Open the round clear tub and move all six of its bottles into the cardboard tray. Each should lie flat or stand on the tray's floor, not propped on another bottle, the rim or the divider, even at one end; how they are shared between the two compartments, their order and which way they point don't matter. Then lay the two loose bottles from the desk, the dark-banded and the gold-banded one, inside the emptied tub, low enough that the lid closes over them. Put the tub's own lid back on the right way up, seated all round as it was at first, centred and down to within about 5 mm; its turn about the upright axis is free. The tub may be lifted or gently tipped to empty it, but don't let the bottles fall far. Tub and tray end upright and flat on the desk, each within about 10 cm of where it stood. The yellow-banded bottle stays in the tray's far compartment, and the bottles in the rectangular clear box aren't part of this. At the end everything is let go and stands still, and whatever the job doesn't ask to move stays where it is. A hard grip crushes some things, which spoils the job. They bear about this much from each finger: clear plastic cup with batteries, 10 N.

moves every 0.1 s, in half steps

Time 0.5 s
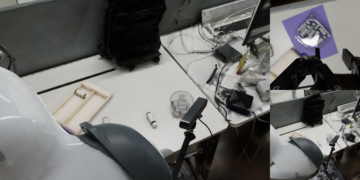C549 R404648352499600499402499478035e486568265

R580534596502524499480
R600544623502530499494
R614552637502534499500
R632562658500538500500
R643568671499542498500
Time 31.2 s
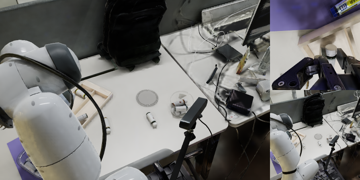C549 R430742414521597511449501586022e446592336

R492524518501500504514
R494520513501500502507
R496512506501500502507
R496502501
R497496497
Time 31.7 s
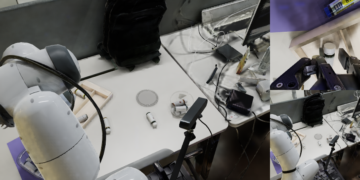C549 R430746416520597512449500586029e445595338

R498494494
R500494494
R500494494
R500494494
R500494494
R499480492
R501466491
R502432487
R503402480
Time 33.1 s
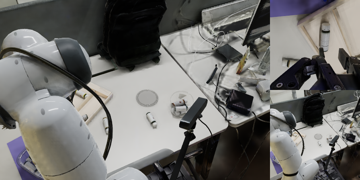C549 R435725417518597513452497588029e455583329

R639486500500502506500
R660494512501502508500
R674494515504504511500
R695490520504504511500
R708486522507506512500
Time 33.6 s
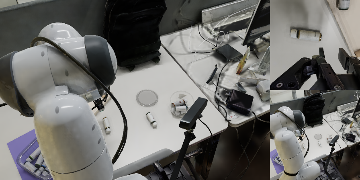C549 R467725422513598514457493590029e467580332

R715484524507506514500
R714484526505506515500
R710486527505506515500
R709488534505506515500
R701490544507504514500
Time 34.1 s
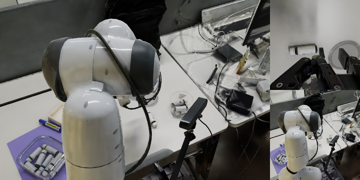C549 R511722427505598518465484592029e487581334

R694498548505504515500
R675510549501504515500
R659518550501502515500
R634522551500502513500
R614524550500500511500
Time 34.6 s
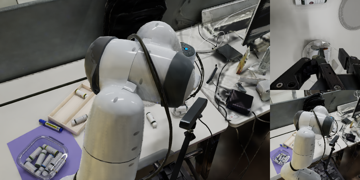C549 R546720432498598521471479593029e504585336

R590522544500500511500
R574520539501498508500
R550518531500498506500
R534516524500496506500
R516516520499496504500
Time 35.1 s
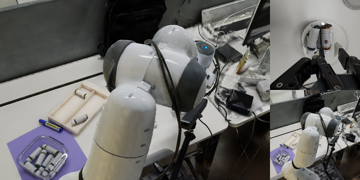C549 R559721435496597522474478594029e510590339

R505514515499494504500
R500514513499494503500
R499514509499494503500
R499514509497496503500
R501514508
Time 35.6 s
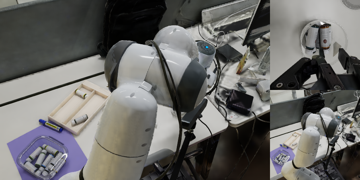C549 R559721436495597522473477594029e511591340

R503512508
R505510507
R503506503
hold
R501498497
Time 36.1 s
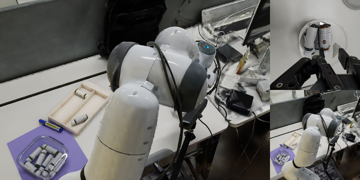C549 R559723438494597521472478593029e512593341

R501496496
R501496496
R501496496
R501496496
R501496496
R499496496
R499496496
R497496497
R497496497
R497496497
R497496497
R497496497
R497496497
R497496497
R497498497
R499500496
R499500496
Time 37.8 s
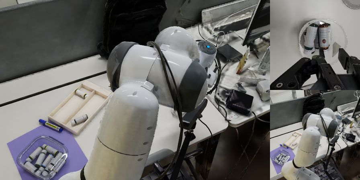C549 R559723438494598521472478594029e512593341

R499502496
R499500496
hold
hold
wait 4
R499508498e498504505
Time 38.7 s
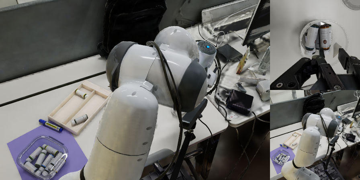C549 R559723437494598521472478594029e511593341

R498526490496498501500e485512518
R498544482492496503500e469524537
R499556481488492502500e448538555
R502556493489490500500e432550570
R505548513492486496500e419560576
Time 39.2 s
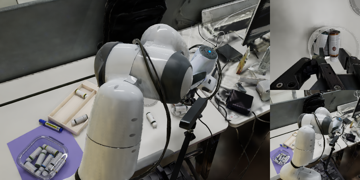C549 R557727432490598517471480594029e503594346

R509530535497482492500e416566573
R510514552500482489500e424564566
R514510550500484489500e445558552
R516516537499488492500e471548538
R517524524496492495500
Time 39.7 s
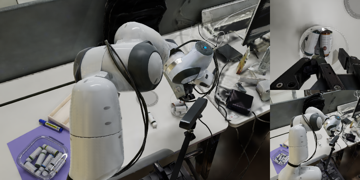C549 R556725437492598519464479591029e490599353

R519530512496494495500
R521530510495496498500
R518530508495496498500
R517530511495496498500
R515528512
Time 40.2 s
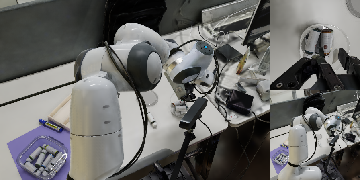C549 R557726437492598518462481591029e490600354

R512524509
R508516505
R505506502
R502496499
R499490498
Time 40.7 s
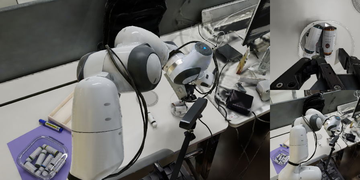C549 R559730439493599516461483590029e491604356

R497490497
R494492496
R492492496
R492492496
R492492496
R492494496
R492494496
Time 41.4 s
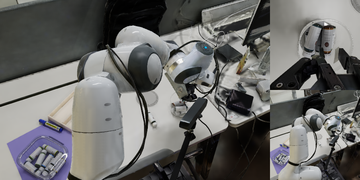C549 R559729439493598516461482590029e491604356

R493498494
R493500494
R495502493
R496502495
R496502499
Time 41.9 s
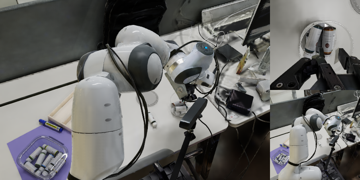C549 R559728438492598516461482591029e491603356

hold
hold
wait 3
R503514503
R502528506
R500554513502500499500
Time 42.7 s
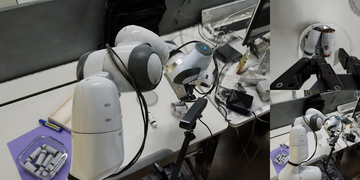C549 R557729438492598516461482590029e491604356

R502578516
R508580516
R516576515
R520560518
R522544524
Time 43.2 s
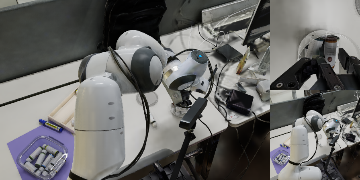C549 R555738438492598516462482591029e491607358

R521534522
R521530518
R520530514
R519530512
R519528512
R519528512
R519528512
R519528512
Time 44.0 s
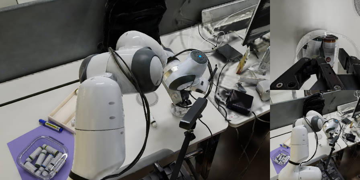C549 R555739439492598517462481591029e492608358

R519530512
R519532510
R517530506
R512528504
R507528502
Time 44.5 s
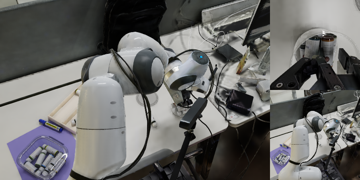C549 R556740441492598518462480590029e493610359

R506528500
R506526500
R506526500
R506526500499500498483
R504526501499500498483
R504526499499500498484
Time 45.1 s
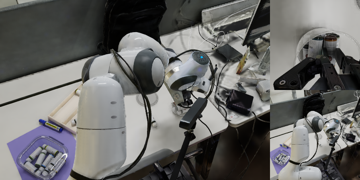C549 R557740441492598519462480590016e493610359

R500526500497498499495
R499528498
R499528498
R499530496
R496530495
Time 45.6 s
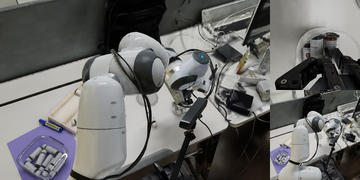C549 R558739441492598519461479590011e493610359

R496530495
R496530495
R496530495
R496530495
R496530495
R496530495
R496530495
R496530495
R496530495
R496530495
R496530495
R496530495
R496530495
R496530495
R496524495
R496518495
R498504494
R499492496
R499486498497500499514
R500480500498498501514
R504478505498498501514
R505476507501496502500
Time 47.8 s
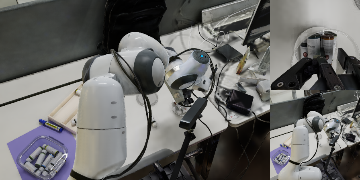C549 R558738442493598520461479590026e493610359

R507478506
R504478505499494503500
R501482502
R496484501
R496486499
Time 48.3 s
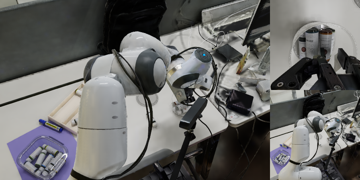C549 R559737444493598521460478589026e494610359

R495488498
R495488498
R494488496
R499490496
R501490496
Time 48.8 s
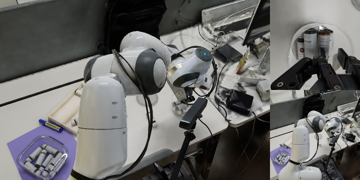C549 R559736444491597520459478589026e494610359

R500492494
R498494494
R497496497
R497496497
R495496498
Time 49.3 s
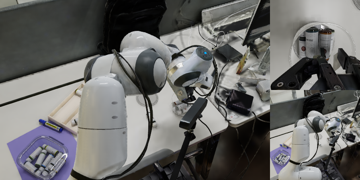C549 R559736443491598519458479588026e494610359

R495496498
R495496498
R495496498
R495496498
R497498497
R497500497
R498500494
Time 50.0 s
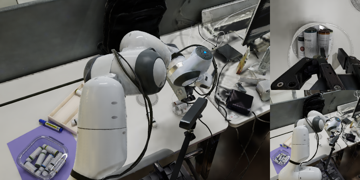C549 R559736444491598519459479589026e494609359

R500502494
R500500494
hold
hold
hold
hold
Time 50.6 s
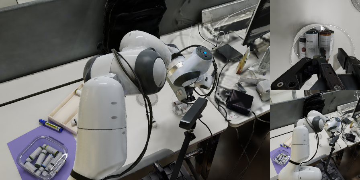C549 R559736443491598519459479589026e494609359

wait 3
R503504501
R503506501
R503512501502498499500
R505516502
R506520504502496499500
R507524506502494499500
R507524508504494499500
R505524509504494499500
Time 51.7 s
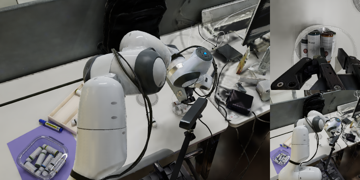C549 R558736442491598518458479589026e494609359

R505530507504488499500
R505534507504484499500
R505542507504478501500
R505548507504474501500
R507546508504478501500
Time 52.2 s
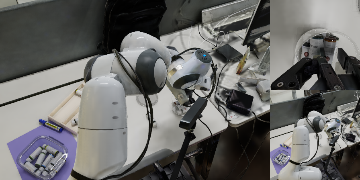C549 R557738441489598518449479584026e494609359

R510544509504482501500
R512542509503496501500
R514542508503508501500
R518542508502530499500
R521544510502550499500
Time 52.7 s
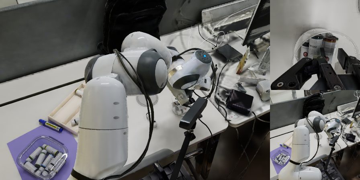C549 R557739441489598518452479585026e495610359

R519544510502548499500
R516544509502540499500
R512542504502510499500
R510540503501484497500
R509538501501470497500
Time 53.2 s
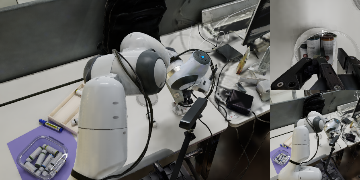C549 R558739442492598520462478590026e494610359

R506538500502462499500
R510534503500478500500
R512532504501492502500
R515530507501504502500
R516528509501508502500
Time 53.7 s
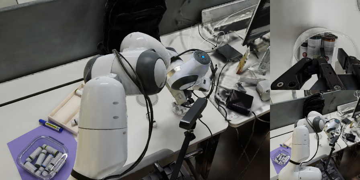C549 R557739442491598519454478586026e494610359

R516528509501508502500
R516528509501508502500
R516528509
R516528509
R514528510
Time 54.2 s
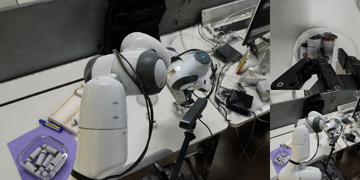C549 R558739442491598520456478587026e494610359

R514526508
R512526509
R512526509
R512526509
R512526509
R511528507498502501496
R511528507496502499495
R510530505490502497500
R507532506485500493500
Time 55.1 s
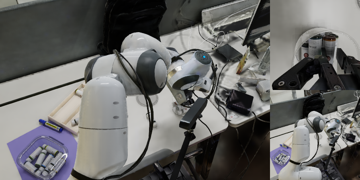C549 R558739442491598518458479588021e494611359

R506534504479500489500
R503536501473500484500
R502538499472498482500
R501538497472498482500
R501538497476498487500
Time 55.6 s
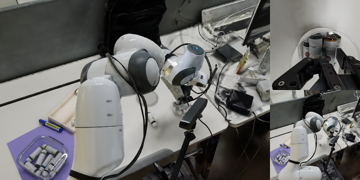C549 R558740442498600506457494590021e490614362

R501538497481498490500
R501536497487498494500
R501536497490498497500
R501536497492498496500
R501536497492498496500
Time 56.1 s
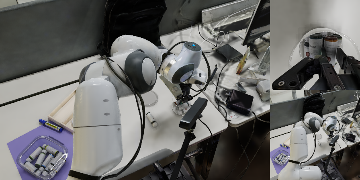C549 R558740442499600502457498590021e489616363

R501536497492500496500
R501536497492500496500
R501536497494498496491
R501536497494498496491
R501536497494498496491
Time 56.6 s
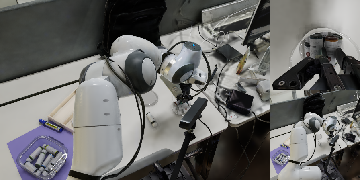C549 R558740441499600501458499591020e489617363

R501536497494498496492
R501536497494498496492
R501534497494498496492
R501534497494498496490
R501536497494498496490
R501536497494498496490
R501534497494498496490
R501534497494498496490
R501536497494498496490
R499536498494498496490
R501536497494498496490
R501534497494498496490
R501536497494498496490
R501536497494498496490
R501536497494498496490
R499532498494498496490
R499528498494498496490
R499518498494498496490
R499508498494498496490
R499500498494498496490
R499492498495498498490
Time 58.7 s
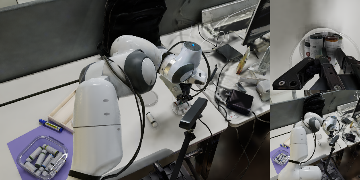C549 R558740441500600501458499591020e489616363

R497492499497498499490
R498492501502498499490
R497492503512498504490
R496492506522498509490
R496492508533498515490
R492492507539498520490
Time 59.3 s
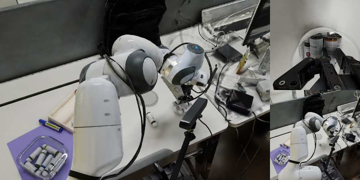C549 R559740442497600509458490590017e490615362

R489494504539498520490
R486496503534498517500
R482500502524498513500
R480502503516498509500
R479510506510498505500
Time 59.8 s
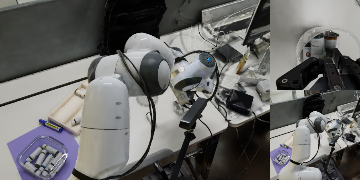C549 R560739443489597523459474588008e497610359

R479516508510498503500
R477520508507498502500
R477524508507498502500
R479524506507498502500
R479524506507498502500
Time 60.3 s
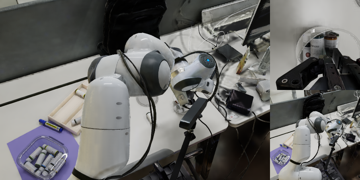C549 R560739443489596525460473587008e497610359

R478524504505498502500
R478524504505498502500
R478524504505498502516
R478524504505498502516
R478524504505498502516
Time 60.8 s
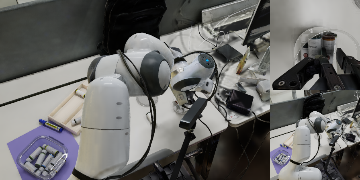C549 R559739444489596526460472587022e497610359

R482524498
R485526493
R485526493
R485526493
R485526493
R485526493
R485526493
R485526493
R485526493
R485526493
R485526493
R485526493
R485526493503498503487
R485526493503498503487
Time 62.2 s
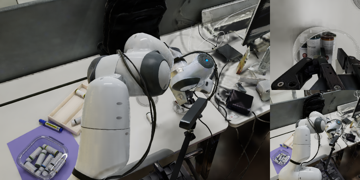C549 R559739444489596526460472587024e496610359

R485524493503496503488
R482524498
R480522499
R480522499
R482522498
R482522498
R482522498
R482522498
R482522498
R482522498
R482522498
R482522498
R482522498
R482522498
R482522498
R482522498
R482518498
R484514497
R489502498
R493490498
R495484498501498504509
